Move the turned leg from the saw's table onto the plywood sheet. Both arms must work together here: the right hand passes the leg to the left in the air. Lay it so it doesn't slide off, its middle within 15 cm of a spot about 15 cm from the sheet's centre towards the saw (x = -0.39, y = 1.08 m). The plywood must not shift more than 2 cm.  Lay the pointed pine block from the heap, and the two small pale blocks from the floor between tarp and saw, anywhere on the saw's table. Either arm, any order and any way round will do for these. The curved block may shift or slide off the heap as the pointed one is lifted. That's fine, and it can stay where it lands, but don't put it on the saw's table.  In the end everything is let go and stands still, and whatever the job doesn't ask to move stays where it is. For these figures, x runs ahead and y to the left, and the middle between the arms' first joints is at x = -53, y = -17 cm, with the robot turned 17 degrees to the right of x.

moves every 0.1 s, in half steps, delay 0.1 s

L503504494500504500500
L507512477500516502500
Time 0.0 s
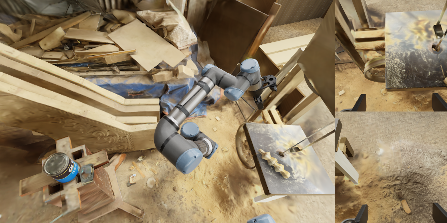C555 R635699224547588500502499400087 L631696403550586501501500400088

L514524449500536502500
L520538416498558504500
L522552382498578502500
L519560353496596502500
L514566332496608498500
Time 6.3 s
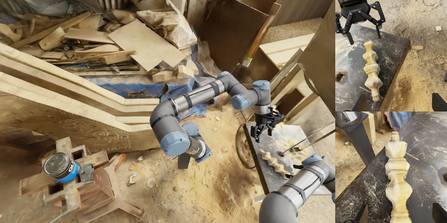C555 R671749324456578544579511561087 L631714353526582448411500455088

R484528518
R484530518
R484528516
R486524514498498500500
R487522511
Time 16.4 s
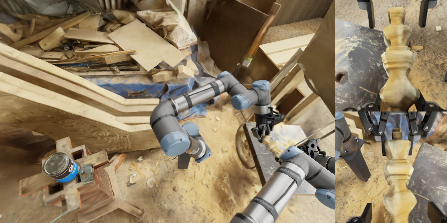C555 R643708330474582551589501545083 L631714353526582449411500455046

R512378399
R507378394
R503380390
R499380387
R497380387
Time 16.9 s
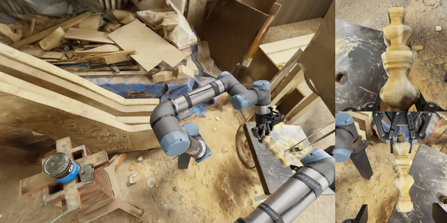C555 R645690315474582551589500545087 L631714353526582449411500455046

R498408413
R497438441
R498464466
R498482484
R499492492
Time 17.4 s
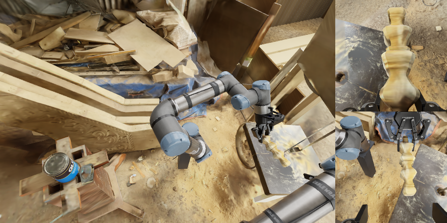C555 R645678303474582551589500545087 L631714353526582449411500455046

R500496496
hold
hold
hold
hold
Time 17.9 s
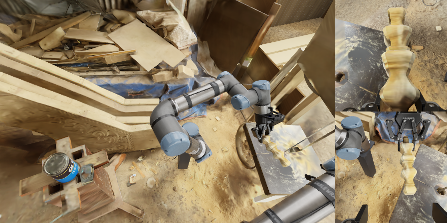C555 R645677302474582551589499545087 L631714353526582449411500455046

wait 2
L501500506500498500490
L507500525502490500490
L516500552502478500490
L526500590502464500490
L531500629504448502490
L532500669504434502490
L528500707506418503490
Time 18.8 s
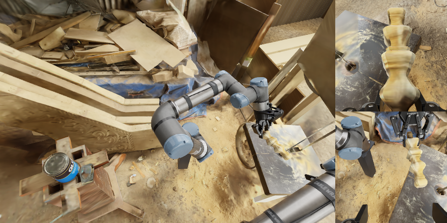C555 R645677302474582551589499545087 L635714365534582454420500441046

L518500742506406503490
L500498772506394503490
L492500717504414502490
L470498732504408500490
L445496747502398500490
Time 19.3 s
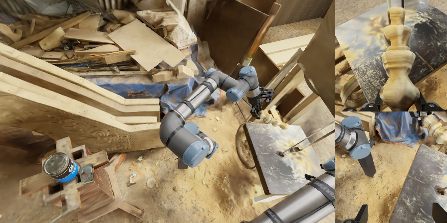C555 R645677302474582551589499545087 L636714400549584477456501410046

L448496699502418500490
L421494724502406500490
L391492741502394498490
L404494694502414498490
L370492712502402496490
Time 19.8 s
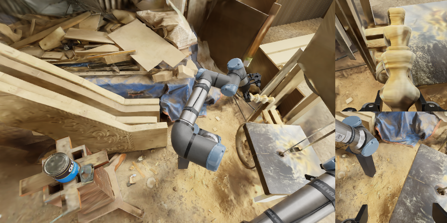C555 R645677302474582551589500545087 L626713434554584504504502400046

L337490716504392496490
L363492671504412496490
L328488679504400496490
L298486673505394495490
L333488635505414495490
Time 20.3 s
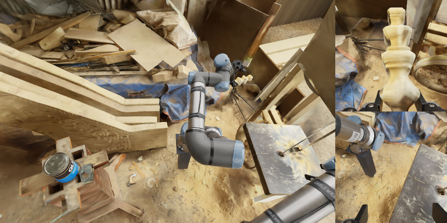C555 R645677302474582551589500545087 L604711462547582531551503414046

L303486632505406493490
L282484619507400493490
L255482612509392491490
L301486583507414495490
L295484566509414493490
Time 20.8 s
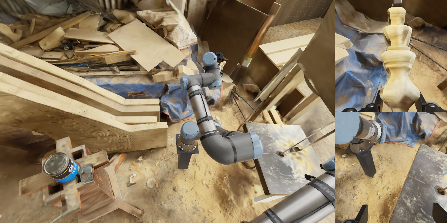C555 R645677302474582551589500545087 L576709480530580552584503446046

L299484549509416493490
L294484536511416493490
L300484525511418493490
L319484513511426495490
L350486504508440497490
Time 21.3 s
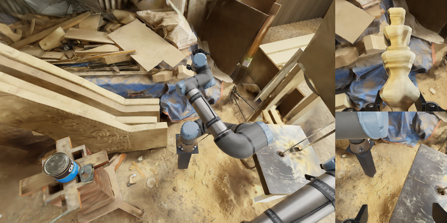C555 R645677302474582551589500545087 L543707488505576565600501491046

L389490499506456497490
L430494498504472498490
L460498497502484498490
L478500497500492500490
L490500499
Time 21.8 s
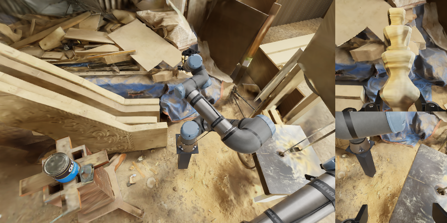C555 R645677302474582551589500545087 L530705488494574567600500509046

L494500499
hold
hold
hold
hold
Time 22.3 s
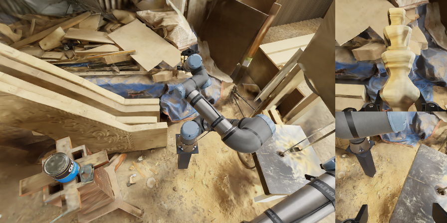C555 R645677302474582551589500545087 L529705488493574566599500510046

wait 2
L498498504
L490492517
L477482538502502500490
L462470564504502500490
L445462594506504501490
L427456624506506501490
L407458654508508501490
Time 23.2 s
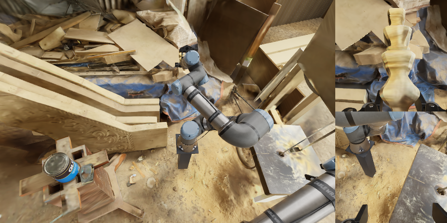C555 R645677302474582551589500545087 L525702495493574567600500510046

L392466681508508501490
L377480707510510501490
L366498728510510501490
L396506681508508501490
L391526692508508501490
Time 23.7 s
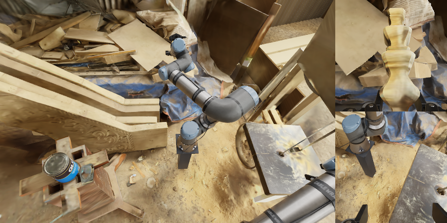C555 R645677302474582551589500545087 L507698525496570571600500505046

L387550704508510501490
L376580729510510501490
L401572686508508501490
L401596694508510501490
L402622696508510501490
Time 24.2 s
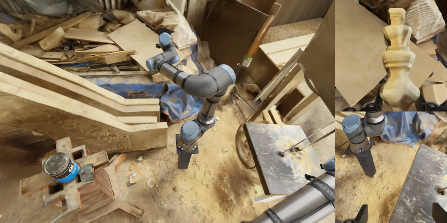C555 R645677302474582551589500545087 L491705552499568573600500501046

L423602654506508501490
L422628664506508501490
L424650666508508501490
L425676670508510501490
L444644634506508501490
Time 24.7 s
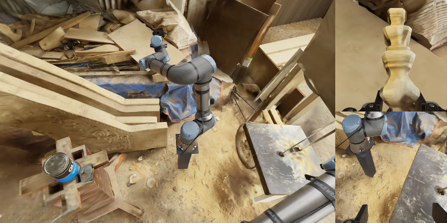C555 R645677302474582551589500545087 L477725580502565576600501497046

L451654625506508501490
L458658614506508501490
L463662606506506501490
L469658595506506501490
L477638578506506501490
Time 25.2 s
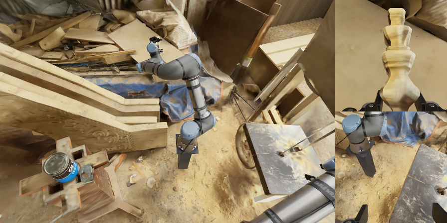C555 R645677302474582551589500545087 L470746597505563578600501493046

L485604557
L492568535
L498540520
L499520510
L502510504
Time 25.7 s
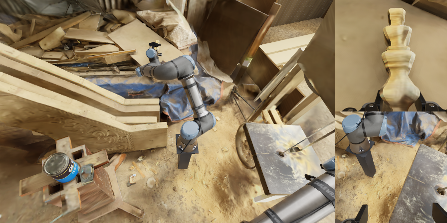C555 R645677302474582551589500545087 L468761605506561579600502491046

L502504502
hold
L502502502
L502504502
L502506502
L500506502
L500508502
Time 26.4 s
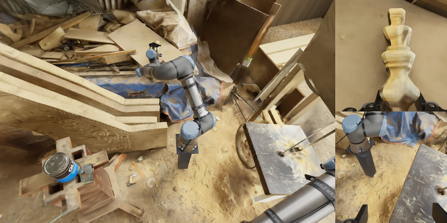C555 R645677302474582551589500545087 L468762606506561579600502491046

L500508502
L500508500
L500508500
L500506500
L500500500
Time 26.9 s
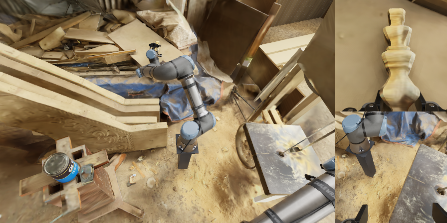C555 R645677302474582551589500545087 L468763606506561579600502491046

hold
L500498498
hold
L500498498500500500524
L500498498500500500524
L500498498500500500524
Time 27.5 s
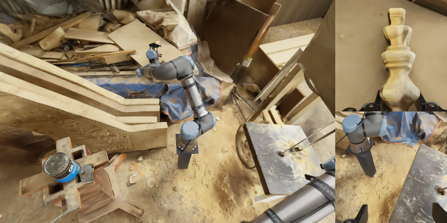C555 R645677302474582551589500545087 L468763606506561579600502491046

L500498498500500500524
L500498498500500500524
L500498500500500500508
hold
hold
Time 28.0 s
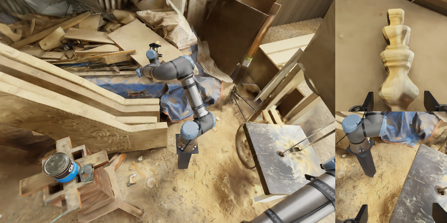C555 R645677302474582551589500545087 L468763606506561579600502491070

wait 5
L507456495
L514412488498496500500
L538382470496490500500
L560364455492486497500
L584368435490480497500
L602376423488476497500
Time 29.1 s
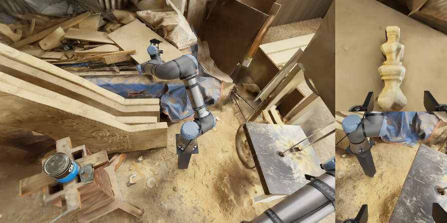C555 R645677302474582551589500545087 L472751604504562578600501494070

L613384413486474496500
L589414430490480497500
L591418428488478497500
L596418425488478497500
L604410418486476496500
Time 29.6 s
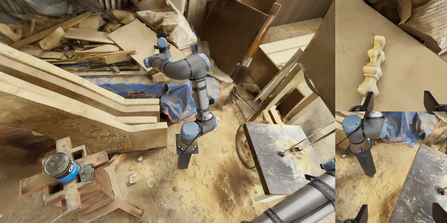C555 R645677302474582551589500545087 L486734593496566575600500505070

L615402411486474496500
L620398407486472496500
L591422428490478497500
L593420426490478497500
L596418425488476497500
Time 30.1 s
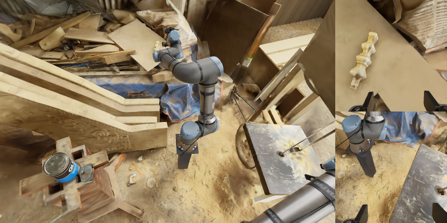C555 R645677302474582551589500545087 L502720581488571569598499518070

L604410418486474496500
L613402411487472494500
L618396407486472496500
L591418428490478497500
L593418426490478497500
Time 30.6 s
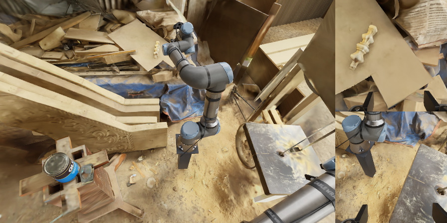C555 R645677302474582551589500545087 L519705568481576562595498532070

L596416425488478497500
L604408418488476497500
L613400413486474496500
L618394407486472496500
L591418428490478497500
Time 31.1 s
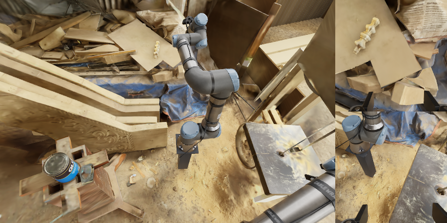C555 R645677302474582551589500545087 L534692556475580554590499544070

L591416426490478497500
L594414424488478497500
L576434440492482497500
L554452456494488499500
L531472474496492500500
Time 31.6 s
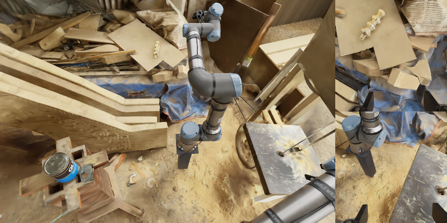C555 R645677302474582551589500545087 L546681547471583547585499552070

L516486488
L507494495
L504498498
hold
hold
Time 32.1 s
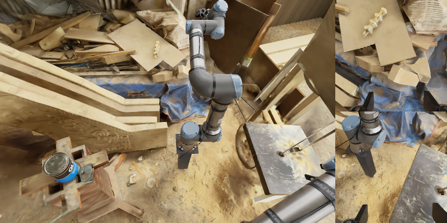C555 R645677302474582551589500545087 L549678544470584546584500555070

hold
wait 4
L503510506
L519540528498502498500
L542586557496504496500
L576646592493508491500
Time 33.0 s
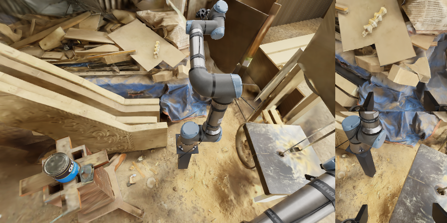C555 R645677302474582551589500545087 L550680546470584545584500554070

L611712620489510489500
L597684600489508491500
L624738609487510488500
L596682578489506491500
L629748584487508488500
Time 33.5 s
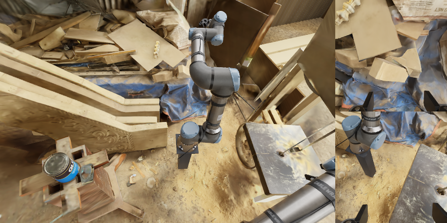C555 R645677302474582551589500545087 L563706561476587542586499551070

L602694560489506491500
L640772561485508488500
L610716541489506491500
L647798532485510488500
L617736518487508490500
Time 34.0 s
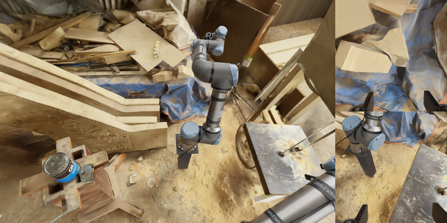C555 R645677302474582551589500545087 L583743572483591537588497547070

L653818498483510488500
L618750490487506492500
L588688488489504495500
L615758461485506492500
L589702464489504495500
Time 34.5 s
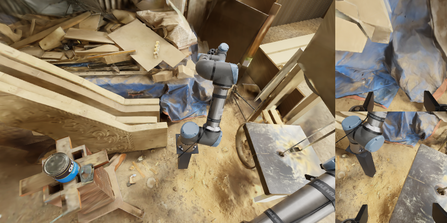C555 R645677302474582551589500545087 L599778572488594532589496544070

L628804425483508492500
L601744433487506492500
L577686445489504495500
L594750404485506492500
L572694420487504494500
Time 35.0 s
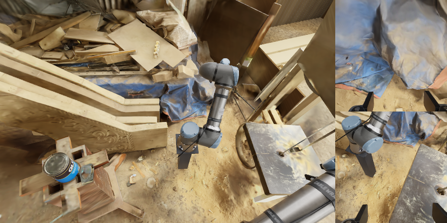C555 R645677302474582551589500545087 L614814564493596525591496542070

L595782364483506494500
L574724386485506494500
L582786333481506494500
L560718364484504496500
L562764316482506496500
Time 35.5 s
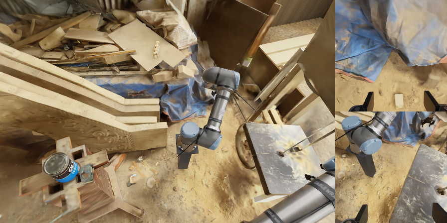C555 R645677302474582551589500545087 L626850547497598518592496540070

L543698354486504496500
L540732311482506496500
L527674354486504498500
L521698319484504498500
L514646361488502499500
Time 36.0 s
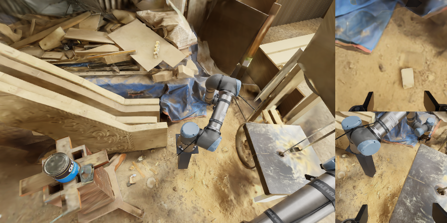C555 R645677302474582551589500545087 L633883523499600509593498537070

L507662336486504498500
L502658327486504498500
L496650330486504498500
L495620358490502501500
L494582401492502501500
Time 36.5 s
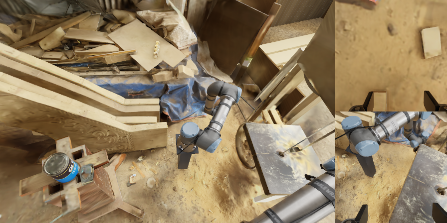C555 R645677302474582551589500545087 L634909497500600502593500536070

L497548439
L498526468
L500512484
L501506492
L500502496
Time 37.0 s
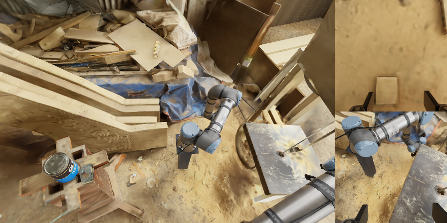C555 R645677302474582551589500545087 L634915490499600500594501535070

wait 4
L498498500500498500500
L498498498
L496496498
L496496498502496500500
L496494498
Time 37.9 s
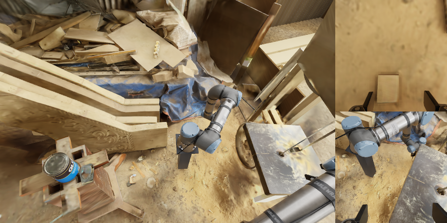C555 R645677302474582551589500545087 L633915488499600499593501536070

L496494500
L496492500502496498500
L496492500
L498492502
L498494502
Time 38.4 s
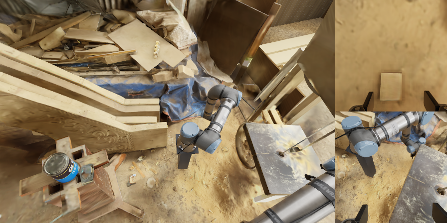C555 R645677302474582551589500545087 L633915487499600500593501537070

L500494504
L502494504
L501496506
L501496506
L501496506
L502496504
hold
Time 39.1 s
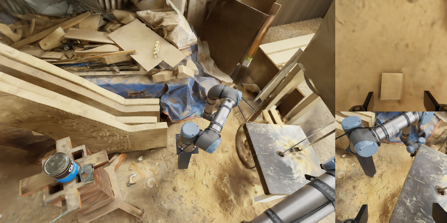C555 R645677302474582551589500545087 L632915488500600500593500538070

hold
hold
hold
hold
L498508498500500500477
L496512498500500500477
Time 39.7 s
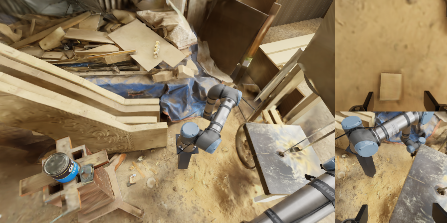C555 R645677302474582551589500545087 L633914488500600500593500538070

L494518497500500500477
L492522497
L493522495500500498486
L493520495
L493520495
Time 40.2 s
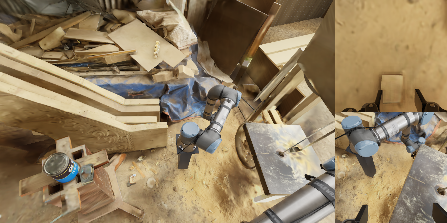C555 R645677302474582551589500545087 L632916488500600501593499538047

L495518495
L494518497
L494516497
L494514497
L495514495
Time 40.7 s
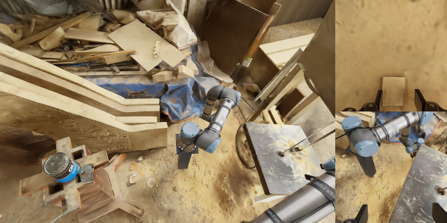C555 R645677302474582551589500545087 L631918488501600501593499538047

L495512495
L496512496
L496512496
L496512498
L496512498500502498500
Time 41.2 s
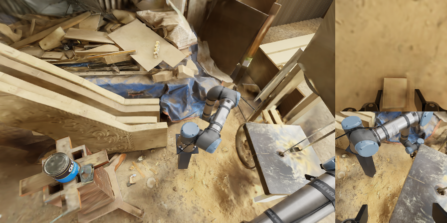C555 R645677302474582551589500545087 L631919488501600501593499538047

L494512497
L495512495
L495512495
L495512495
L496510496
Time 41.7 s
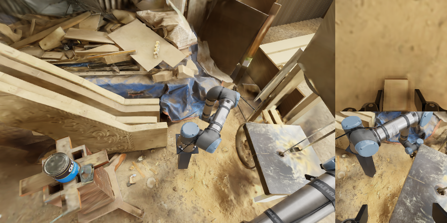C555 R645677302474582551589500545087 L631920488502600501593498537047

L496508496
L498506498
L498506498
L498504498
L498504498
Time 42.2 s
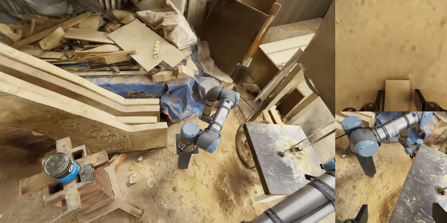C555 R645677302474582551589500545087 L630921487502600501593498537047

hold
hold
hold
L500498500500500500460
L502498500500500500460
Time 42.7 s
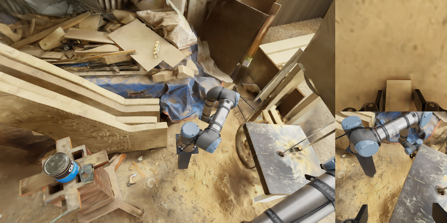C555 R645677302474582551589500545087 L630922487502600501593498537047

L502498500500500500460
hold
L500498500500500500462
L500498500500500500466
L500498500500500500466
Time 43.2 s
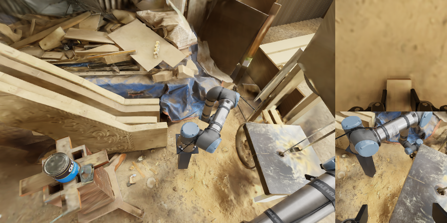C555 R645677302474582551589500545087 L630922487502600501593498537034

L500452500500500500466
L498406498
L493364489
L490336483500504500490
L483324470500506502490
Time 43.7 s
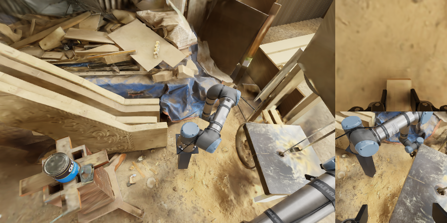C555 R645677302474582551589500545087 L630913487502600501593498537034

L485362474500506502490
L484360466500508502490
L480358461500510502490
L479344455500510502490
L476330451500512502490
